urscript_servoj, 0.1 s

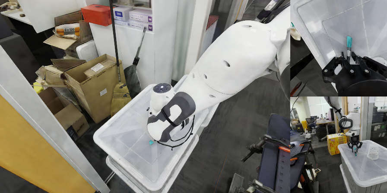R joints 19 59 -14 -102 30 158 95, 599 34 22, 0 0 -100, 92 -39 0, 39. Camera 389 405 729, 45 -56 -70, -81 -58 -5
servoj([0.3323, 1.0360, -0.2374, -1.7866, 0.5283, 2.7528, 1.6662])
rq_move(144)

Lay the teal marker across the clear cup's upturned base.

servoj([0.3293, 1.0634, -0.2375, -1.7540, 0.5289, 2.7490, 1.6842])
rq_move(147)
